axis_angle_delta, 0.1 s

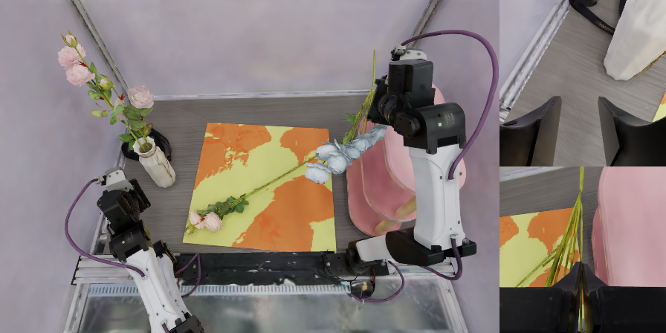R 304 -293 422, 82 -18 -55, -22 -97 -2, 1. L 191 402 170, 82 38 -43, 42 -91 0, 40. Camera -156 13 955, 49 2 -87, -1 -100 -3

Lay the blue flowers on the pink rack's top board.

right position: 0.4 -1.4 2.5; rotation: 0.01 -0.37 0.93 8.1; gripper: 0.0
left position: 0.1 -0.1 0.1; rotation: 0.72 -0.11 -0.69 0.4; gripper: 4.0
